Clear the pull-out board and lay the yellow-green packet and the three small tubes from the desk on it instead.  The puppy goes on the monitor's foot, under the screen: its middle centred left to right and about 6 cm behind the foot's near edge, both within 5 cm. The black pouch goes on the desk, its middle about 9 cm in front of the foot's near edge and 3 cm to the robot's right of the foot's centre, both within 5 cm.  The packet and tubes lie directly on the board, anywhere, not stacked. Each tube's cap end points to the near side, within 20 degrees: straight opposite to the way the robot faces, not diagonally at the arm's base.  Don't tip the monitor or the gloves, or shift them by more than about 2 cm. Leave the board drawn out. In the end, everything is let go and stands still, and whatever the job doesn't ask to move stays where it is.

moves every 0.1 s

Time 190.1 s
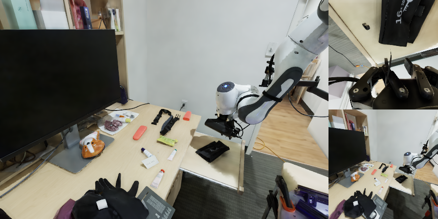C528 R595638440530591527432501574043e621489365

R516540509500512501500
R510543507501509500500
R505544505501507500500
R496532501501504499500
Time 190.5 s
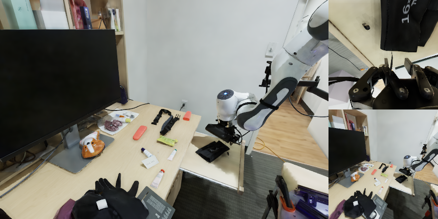C528 R599649441531592523438501579043e621498368

R490519499
R480508497502496499500
R473502495503491499500
R469499492503488499500
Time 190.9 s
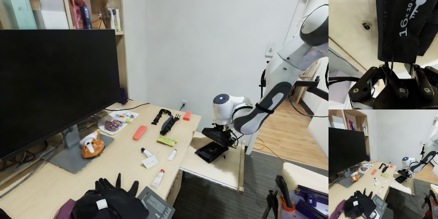C528 R593652440531592525434501575043e619501370

R466500488502486499500
R465500484501485500500
R466499482501484501500
R467498480501484501500
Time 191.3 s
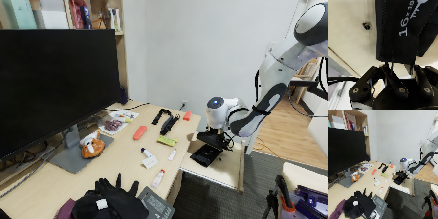C528 R583653437527591530423502564043e614501370

R469496478501484502500
R470495477501483502500
R470494476501483501500
R471492474501483501500
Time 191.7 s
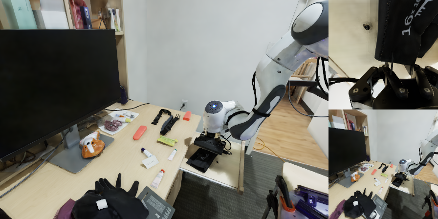C528 R574654432522591535414501550043e612501370

R471492471500483501500
R472492469500483501500
R473492468500483501500
R477492467501486501500
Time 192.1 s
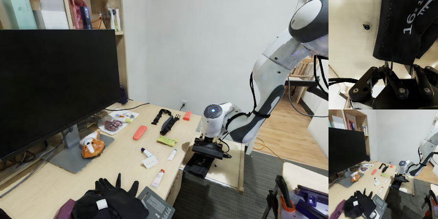C528 R566654425516591537406502535043e609499369

R480492465501489502500
R488492472500493502500
R494492480500496502500
R497473487499497500540
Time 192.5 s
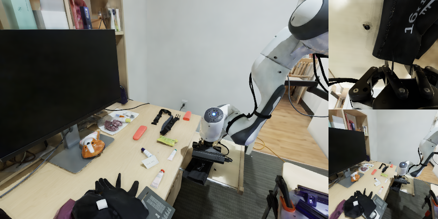C528 R562654419513592538404502528044e607497368

R498455491499496499540
R495450484496490494540
R494451476493484490533
R493459466492481486525
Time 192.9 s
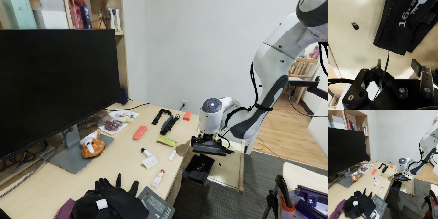C528 R559644417514593535402508519076e606489365

R493466461492479484516
R495472460494479481507
R497474461495478480500
R498477463497478479500
